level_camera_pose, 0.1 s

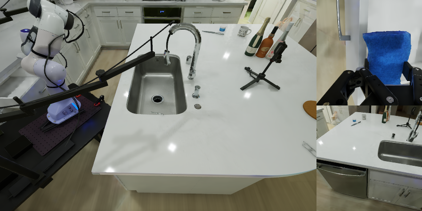R -1080 726 1075, -36 93 -1, -93 -36 -4, 58. Camera 705, 0 75 66, 100 0 0
R230682519464593499407464496058

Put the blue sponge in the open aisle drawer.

R207688519455588486414453480018
